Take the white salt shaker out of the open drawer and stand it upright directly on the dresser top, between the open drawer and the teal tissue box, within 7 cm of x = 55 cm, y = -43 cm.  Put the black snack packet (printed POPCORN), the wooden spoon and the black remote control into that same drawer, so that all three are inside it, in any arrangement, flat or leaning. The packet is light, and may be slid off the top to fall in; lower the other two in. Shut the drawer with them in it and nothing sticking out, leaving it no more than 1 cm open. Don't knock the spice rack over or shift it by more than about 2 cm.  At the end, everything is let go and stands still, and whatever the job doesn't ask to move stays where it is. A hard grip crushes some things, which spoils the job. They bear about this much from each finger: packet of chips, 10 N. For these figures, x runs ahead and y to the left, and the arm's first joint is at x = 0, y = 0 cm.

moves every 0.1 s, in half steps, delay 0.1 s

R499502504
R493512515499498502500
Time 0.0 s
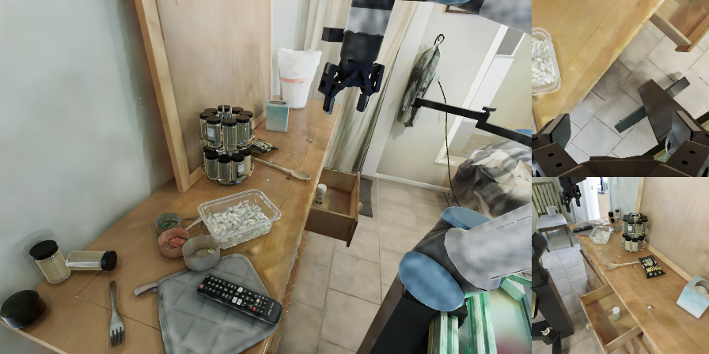C532 R545547396498600502593501538085

R487524531497494503500
R482542550495492506500
R480554567495488509500
R480570583494486510500
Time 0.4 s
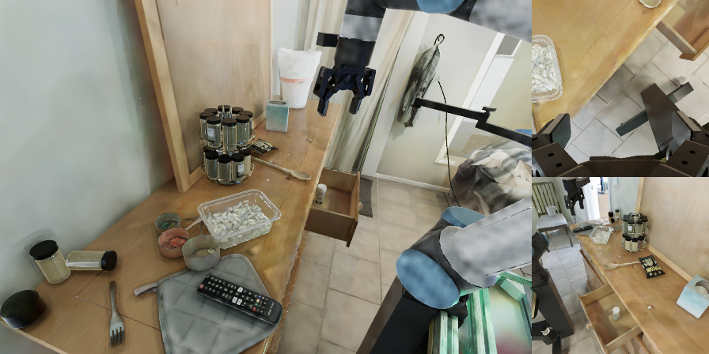C532 R541552404494600500591506542085

R484580594494484513500
R489592606494484516500
R497600612496482517500
R507608619499480520500
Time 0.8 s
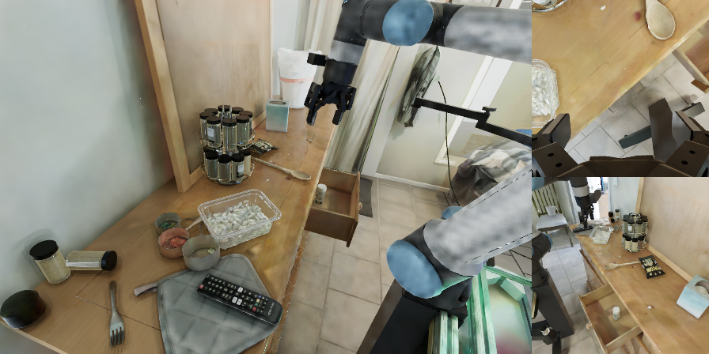C532 R539567423484599497585515551085

R520612622500478521500
R533616622505478525500
R545620617508478525500
R557620609512478526500
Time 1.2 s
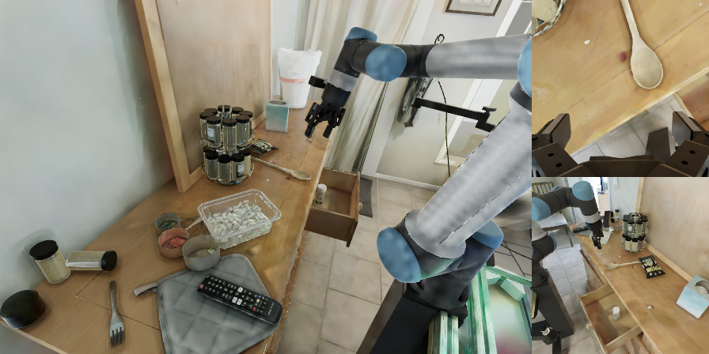C532 R544587445470595497574525563085

R567618601516478524500
R574614592519480524500
R580610578523482522500
R585602567524484521500
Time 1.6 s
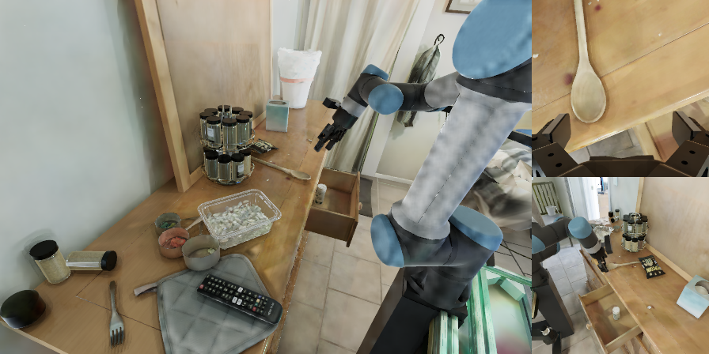C532 R557607463456590504561527575085

R584594552527484518500
R583584541528486516500
R579576530530486515500
R574566523528488513500
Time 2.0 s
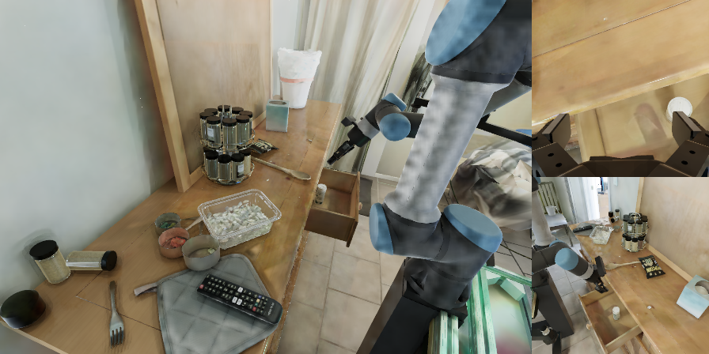C532 R572622472446583515551517584085

R565556516526490509500
R556546508523494507500
R548538502522494505500
R540530499517496504500
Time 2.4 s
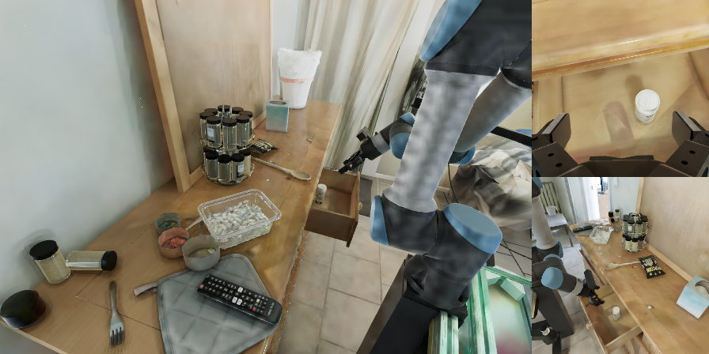C532 R583631475441577526545505589085

R528522498513496503500
R515514497507500501500
R505508497
R500506494
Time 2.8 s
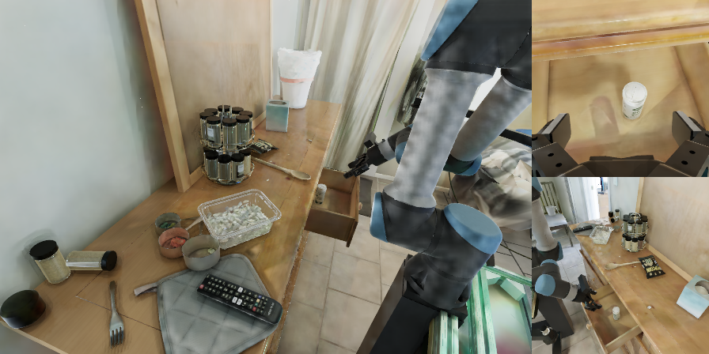C532 R587633476440574530544499590085

R500504494
R500504494
hold
hold
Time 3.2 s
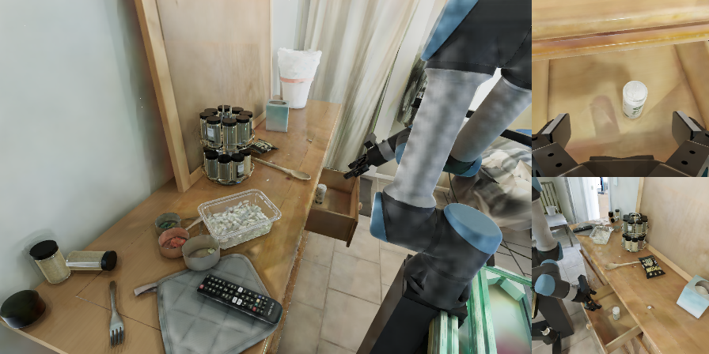C532 R587633475440574530544500590085

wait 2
R496512507
R490544528
R477584549
R467614558
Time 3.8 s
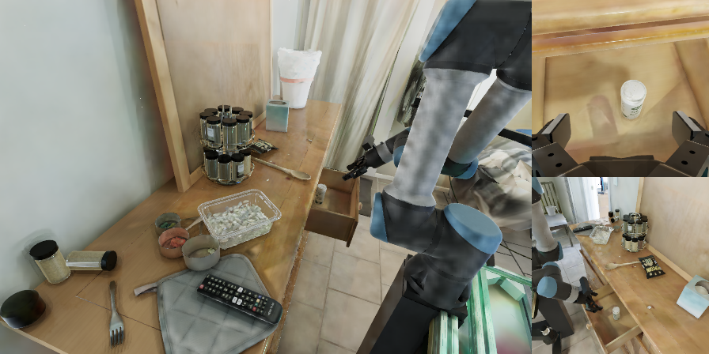C532 R585640479440574530545500590085

R460616547
R468586528
R484542513
R496510505
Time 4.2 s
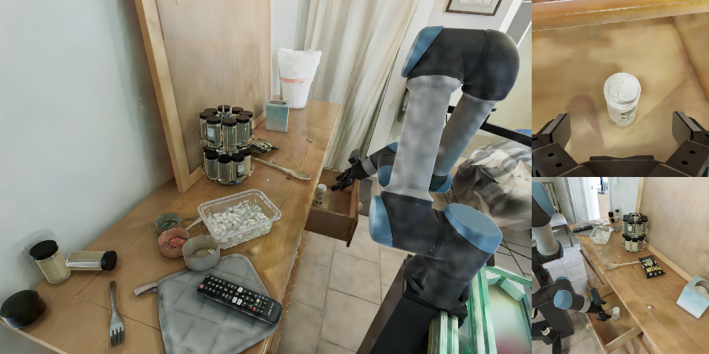C532 R580657485440574530545500590085

hold
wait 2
R495506503
R490512505
R485520508
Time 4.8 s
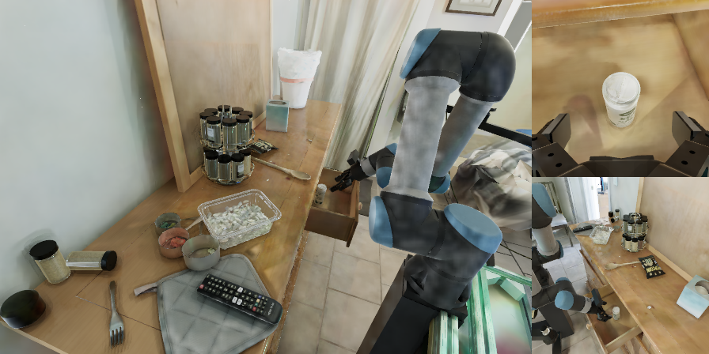C532 R579657486440574530545500590085

R485522508
R484522510500498500494
R484522510500498500494
R484522510500500500493
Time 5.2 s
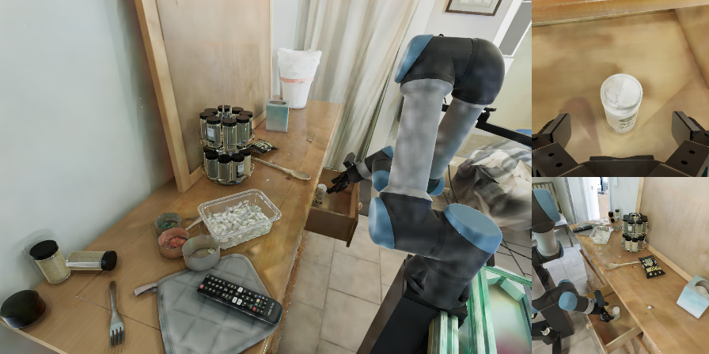C532 R576662487440574529544500590079

R484524507
R484524507
R482524509
R484524510
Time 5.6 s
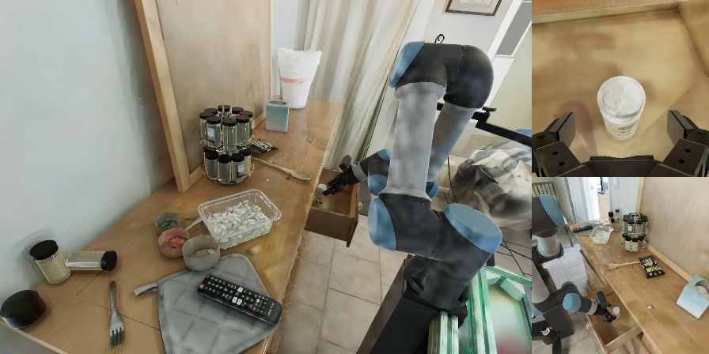C532 R573666489440574530544500590078

R484522510
R484524510500500500494
R482524509500500500494
R484522507500500500493
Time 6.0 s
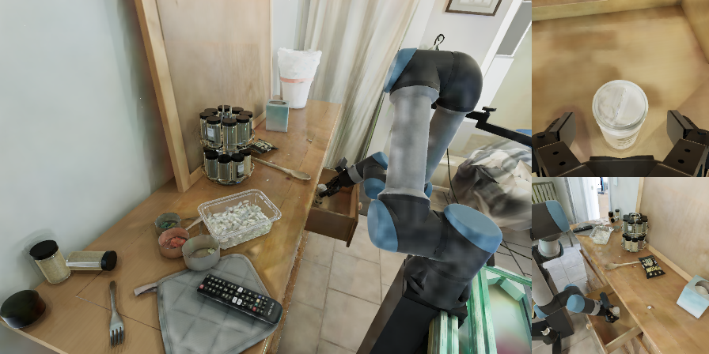C532 R570670490440574530544500590072

R486518507
R492510504500500500460
R496506502500500500460
R500502500500500500460
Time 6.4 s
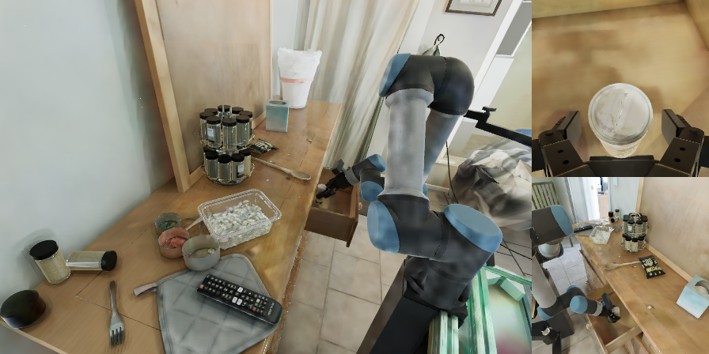C532 R568672491440574530544500590061

R500502500500500500460
R500500500500500500460
R500500500500500500463
R500500500500500500463
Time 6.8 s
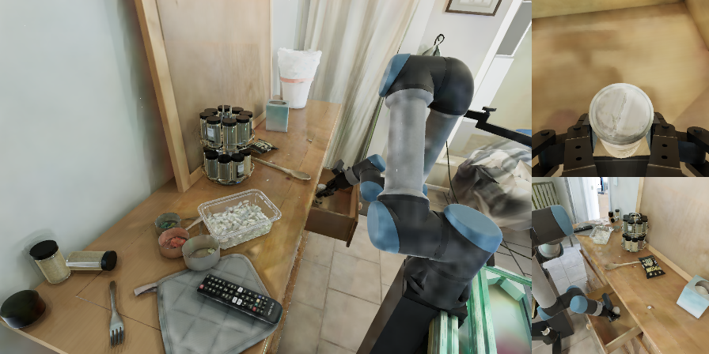C532 R568672491440574530544500590038

R500500500500500500463
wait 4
R504490498
R508480496
R522448492
R532424490
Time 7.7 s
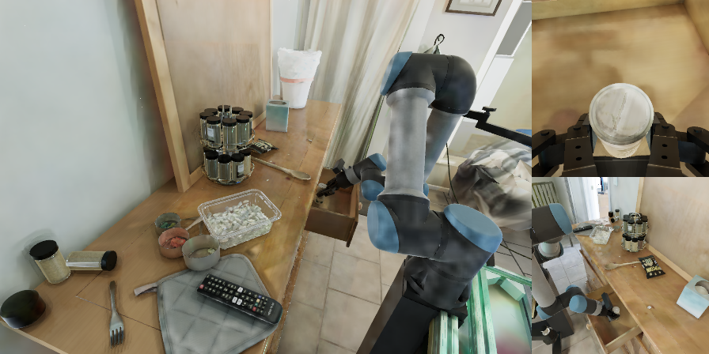C532 R570669490440574529544501590038

R539396488
R539388488
R531378492502502501490
R522376492502504501490
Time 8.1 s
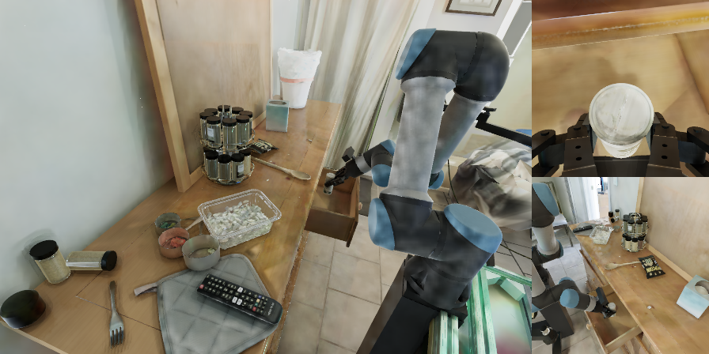C532 R577650488440574529545501590038

R510372498500508500490
R504372498500510500490
R502372501500510500490
R500374500503508500490
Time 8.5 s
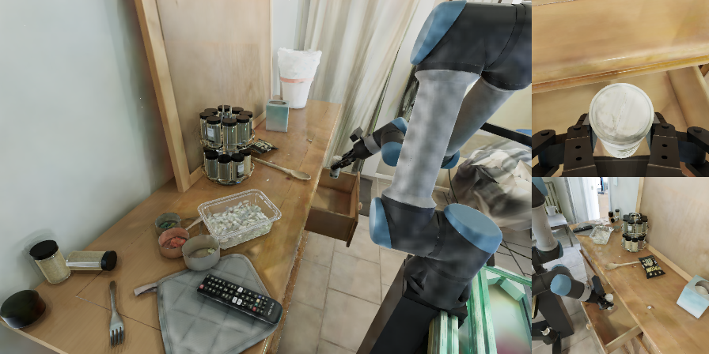C532 R578631488441575532549501587038

R496374507503508500490
R491374511501510498490
R478388523500508500490
R469404531500508500490
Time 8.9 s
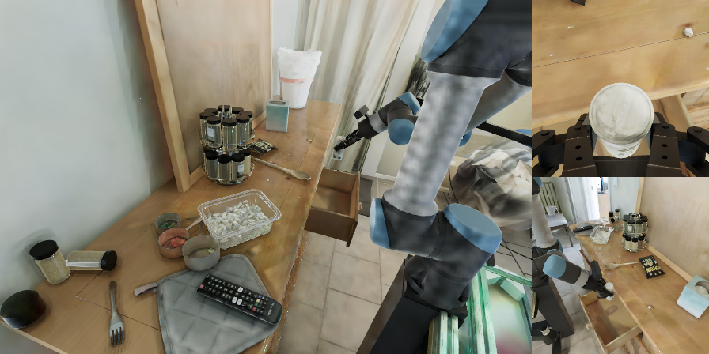C532 R576606490444575536554500584038

R470436530
R479456522
R489480509
R496488505
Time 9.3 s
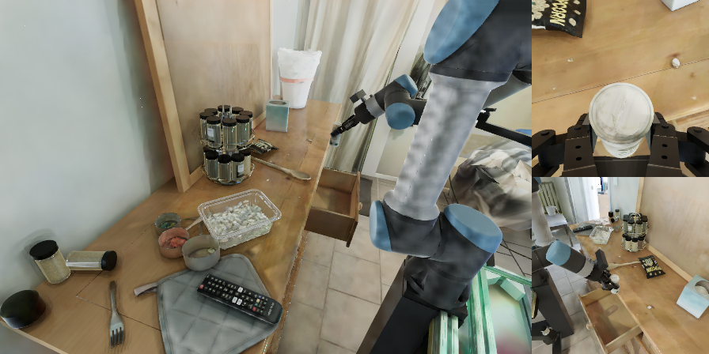C532 R572597494444575537556501583038

R500496500
hold
R500496500
R500496500
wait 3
R487502518
R457512560
R411532608
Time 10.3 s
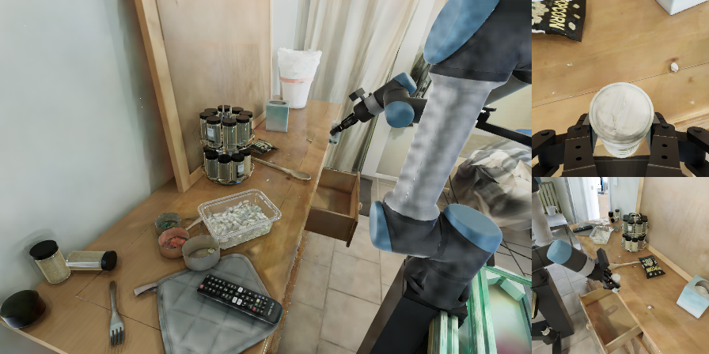C532 R571597496444574537556500583038

R375554633
R363566622
R393556583500498500490
R445530537
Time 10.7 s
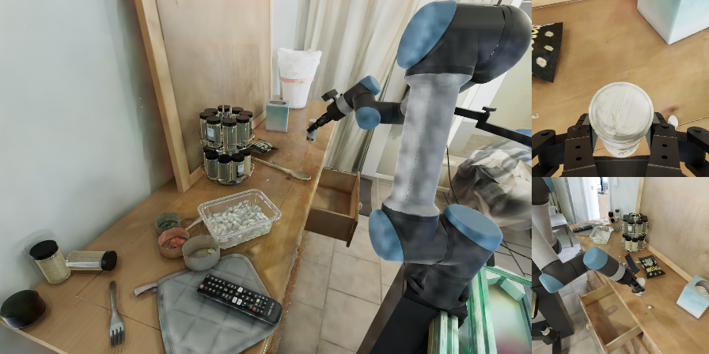C532 R550606517444574537556500583038

R485512508
R498504499
R498504499
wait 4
R500508500
R500514500
R500520500
